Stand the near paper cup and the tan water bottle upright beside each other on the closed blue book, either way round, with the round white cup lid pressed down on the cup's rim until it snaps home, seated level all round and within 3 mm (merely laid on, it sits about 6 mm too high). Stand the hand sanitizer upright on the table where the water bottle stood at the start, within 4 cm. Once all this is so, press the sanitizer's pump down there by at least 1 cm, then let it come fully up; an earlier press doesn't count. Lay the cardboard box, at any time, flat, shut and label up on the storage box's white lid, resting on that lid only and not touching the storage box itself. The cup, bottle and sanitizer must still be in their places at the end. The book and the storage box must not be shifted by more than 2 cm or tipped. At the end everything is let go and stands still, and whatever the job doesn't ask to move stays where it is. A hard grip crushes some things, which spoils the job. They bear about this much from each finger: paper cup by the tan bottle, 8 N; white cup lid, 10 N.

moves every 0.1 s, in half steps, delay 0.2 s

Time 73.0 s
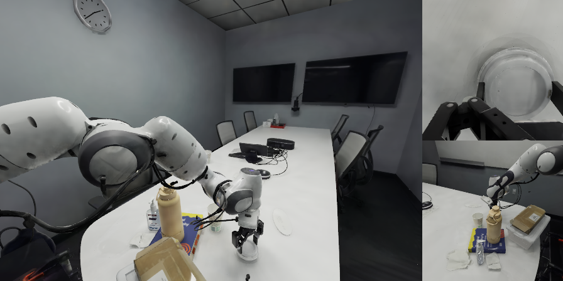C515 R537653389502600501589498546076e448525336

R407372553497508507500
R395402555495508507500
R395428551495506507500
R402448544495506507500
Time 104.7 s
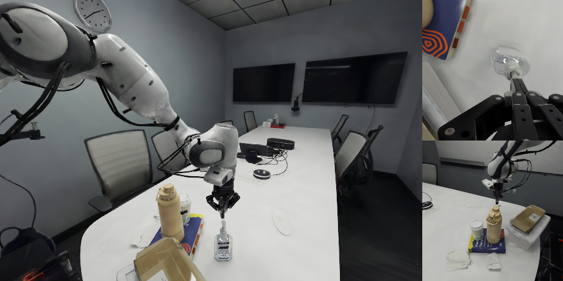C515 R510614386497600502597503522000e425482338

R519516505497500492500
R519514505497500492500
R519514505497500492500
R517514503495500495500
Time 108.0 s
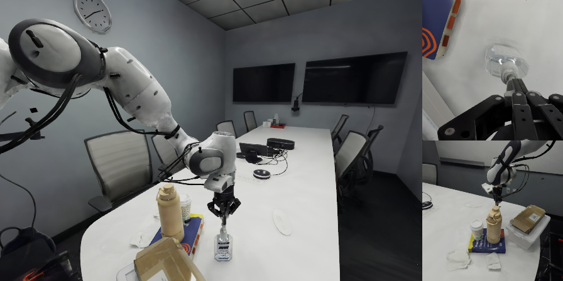C515 R512621386501600499597500523000e426486342

R489538494
R489536494
R489536494
R489536494
R489536494
R489536494
R489536494
R489536494
R489536494
R489536494
R489536494
R493514497
R498494498
R496478499
R496464499
R493434495
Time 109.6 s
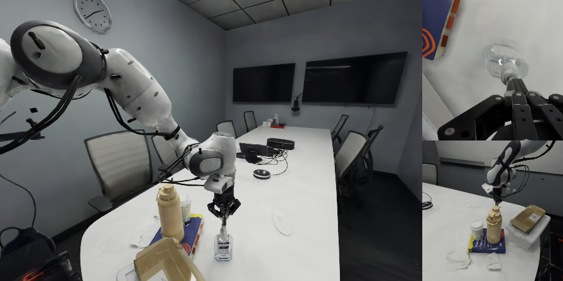C515 R512621386501600499597499523000e426486342

R491410491
R490380489501500504540
R489354492501500504540
R485344494501500504540
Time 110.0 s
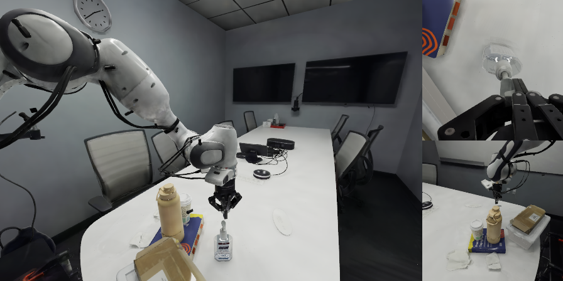C515 R513613387501600499597499523002e424482339

R483344497500500502540
R483392497500500502540
R483438497500500502540
R487478494500500502540
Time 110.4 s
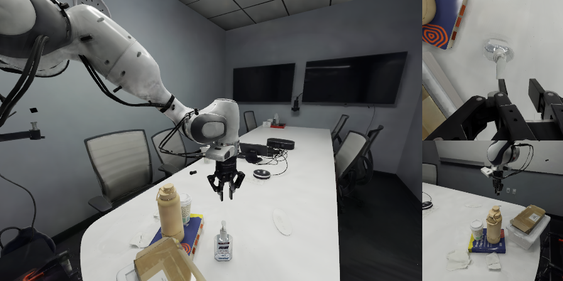C515 R513591387501600500597499523037e419475334

R489498494498500502537
R489502494498500502527
R489500494498500502518
R491498495500500502508
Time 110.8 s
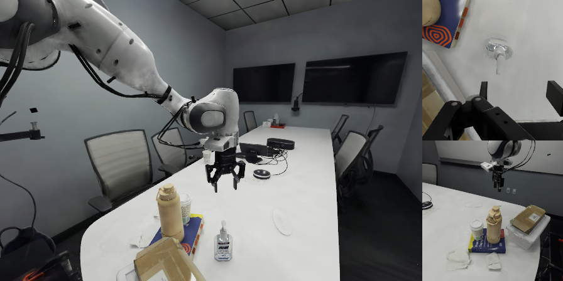C515 R512586386500600500597500523079e417472332

R493498497
R496496499
R496496501
R496494501
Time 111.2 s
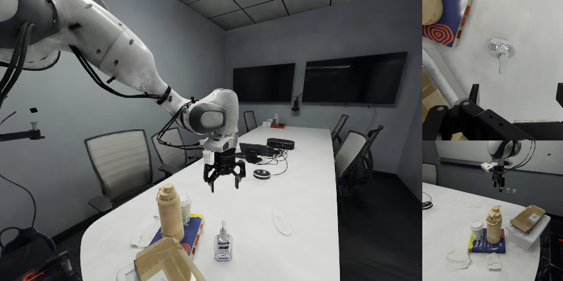C515 R512587386500600499597500522088e417472332

R496494501
R496496501
R496496501
hold
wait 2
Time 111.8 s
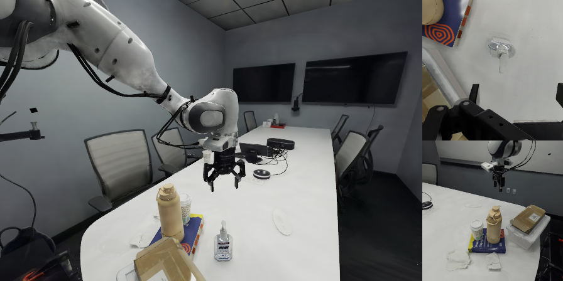C515 R511586386500600500597500522088e416471332

hold
hold
hold
hold
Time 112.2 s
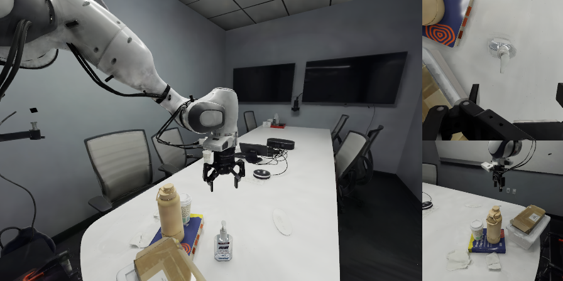C515 R511586386500600500597500522088e416471331

hold
hold
hold
hold
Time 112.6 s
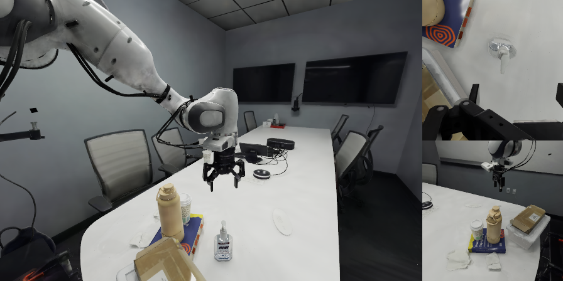C515 R511586386500600500598500522088e416471331

hold
hold
hold
hold
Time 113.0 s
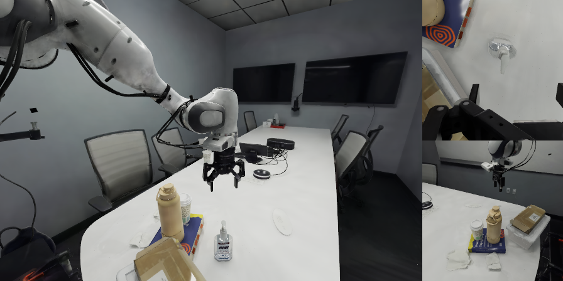C515 R511586386500600500598500522088e416471331

done
